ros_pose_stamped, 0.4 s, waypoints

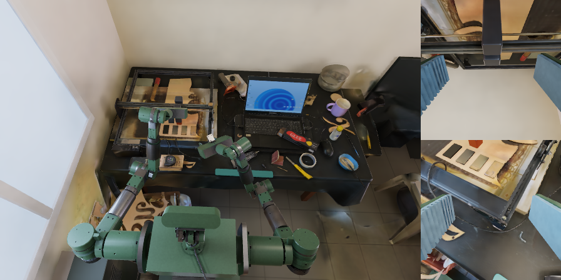R 517 -25 175, 61 35 -70, 50 -87 0, 70. L 645 149 267, 71 -1 -71, 0 100 -1, 80. Camera -133 -45 1214, 54 0 -84, 3 -100 2
right_pose: {position: {x: 0.5171, y: -0.0250, z: 0.1748}, orientation: {x: -0.892, y: -0.239, z: -0.371, w: 0.099}}
right_gripper: {position: 0.0702}
left_pose: {position: {x: 0.6446, y: 0.1490, z: 0.2674}, orientation: {x: 0.000, y: 0.924, z: -0.003, w: 0.382}}
left_gripper: {position: 0.0797}

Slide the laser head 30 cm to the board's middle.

right_pose: {position: {x: 0.5151, y: -0.0279, z: 0.1819}, orientation: {x: -0.891, y: -0.240, z: -0.372, w: 0.100}}
right_gripper: {position: 0.0700}
left_pose: {position: {x: 0.6405, y: 0.1480, z: 0.2743}, orientation: {x: 0.003, y: 0.923, z: -0.004, w: 0.384}}
left_gripper: {position: 0.0800}
